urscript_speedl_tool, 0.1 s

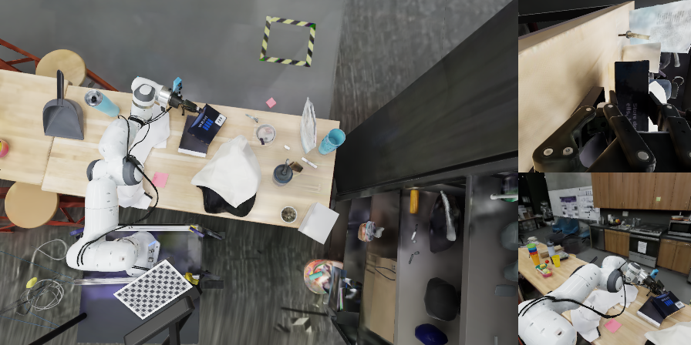R -307 1325 502, 90 30 -31, 26 -95 -17, 38. Camera 1397, -1 99 13, 100 1 0

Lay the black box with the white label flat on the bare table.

speedl(in_tool([0.032, 0.135, -0.040, 0.00, 0.00, 0.00]), a=5)
rq_move(255)
